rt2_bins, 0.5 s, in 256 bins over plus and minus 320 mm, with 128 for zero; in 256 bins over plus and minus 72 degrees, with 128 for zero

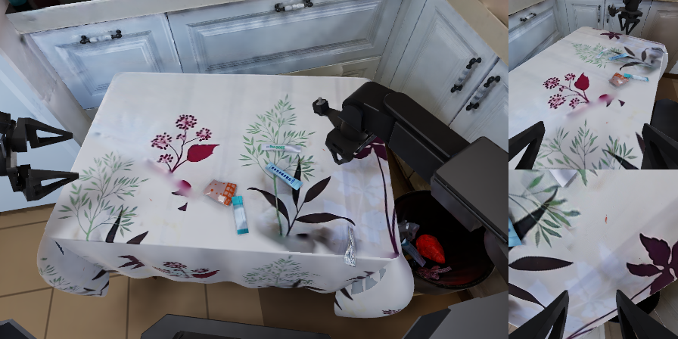R 639 -214 74, 3 0 -100, 76 -65 2, 49. L 502 333 195, 46 -79 -42, -87 -50 0, 99. Base. Camera 209 -77 677, 52 9 -85, 12 -99 -4

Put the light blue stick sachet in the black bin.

0 116 181 121 127 131 142 129 128 128 128 128 128 128 2 128 128 128
